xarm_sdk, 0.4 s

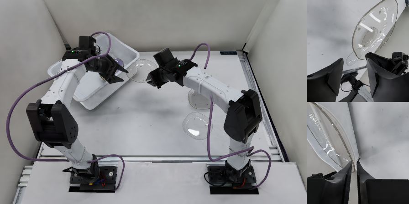R 387 54 199, 53 37 -76, -63 -44 -65, 4. L 396 174 230, 43 -50 -75, 50 -56 66, 43. Camera -124 22 856, 51 2 -86, 0 -100 -2
right.set_servo_cartesian([386.5, 54.1, 199.4, -139.7, -0.1, -55.3])
right.set_gripper_position(39)
left.set_servo_cartesian([395.8, 173.6, 230.0, 138.8, 0.6, 41.6])
left.set_gripper_position(437)

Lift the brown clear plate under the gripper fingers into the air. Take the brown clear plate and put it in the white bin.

right.set_gripper_position(0)
left.set_servo_cartesian([407.4, 156.4, 203.8, 137.0, 3.5, 42.4])
left.set_gripper_position(451)
